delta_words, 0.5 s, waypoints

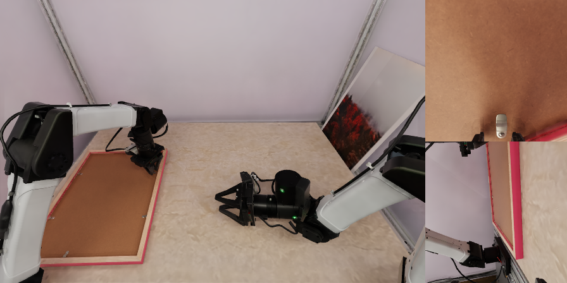R 23 476 303, -96 20 20, 20 98 -5, 50. L -226 548 490, 0 100 1, 48 -1 88, 17. Camera 579, 0 64 77, 100 0 0

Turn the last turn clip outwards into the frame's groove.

R right 0 close 1 L right 2 down 12 tipnear 1 close 14
